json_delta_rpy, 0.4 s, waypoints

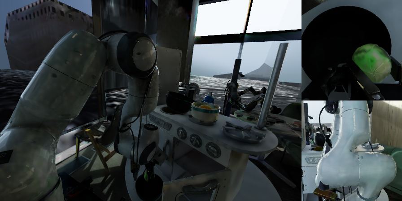R 439 -87 95, 15 7 -99, 78 61 16, 59. Camera -79 -352 687, 86 46 -24, 48 -88 4

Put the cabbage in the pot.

{"arm": {"position": {"x": -22.1, "y": -2.2, "z": 27.6}, "rotation": {"roll": -0.4, "pitch": 1.4, "yaw": 0.2}, "grip": 0.21}}
